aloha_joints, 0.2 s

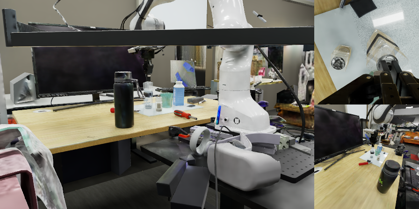R joints 24 18 -27 -116 12 132 96, 596 -19 175, 0 1 -100, 95 -31 0, 9. Camera -585 776 286, 80 -58 -18, -59 -81 0
[0.422, 0.321, -0.476, -2.024, 0.216, 2.302, 1.679, 0.10]

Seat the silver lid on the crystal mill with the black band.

[0.420, 0.328, -0.475, -2.022, 0.216, 2.306, 1.678, 0.00]
